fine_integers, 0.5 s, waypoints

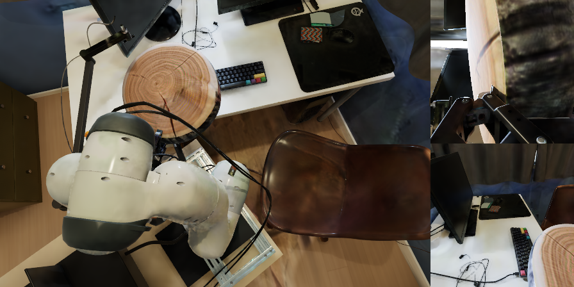R 346 11 164, 62 -78 -10, -7 8 -99, 70. Camera 2 -11 1046, 21 -12 -97, -59 -81 -3
34598,1120,16427,-6863,19386,-17532,6952

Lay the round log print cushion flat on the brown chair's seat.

28707,-17044,16821,-327,23114,-20907,3060
